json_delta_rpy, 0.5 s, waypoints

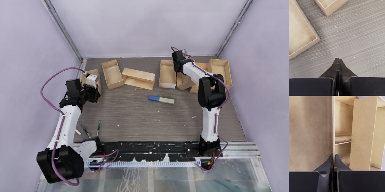R 502 -308 109, 52 -66 -54, -8 -67 74, 2. L 298 305 154, 72 -26 -65, -33 -94 1, 0. Camera -113 16 856, 49 2 -87, 0 -100 -3

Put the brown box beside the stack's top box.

{"right": {"position": {"x": 1.5, "y": -20.2, "z": 47.5}, "rotation": {"roll": 28.3, "pitch": -6.8, "yaw": 1.1}, "grip": 0.00}, "left": {"position": {"x": 0.0, "y": 0.1, "z": 0.1}, "rotation": {"roll": 0.0, "pitch": -0.1, "yaw": 0.0}}}
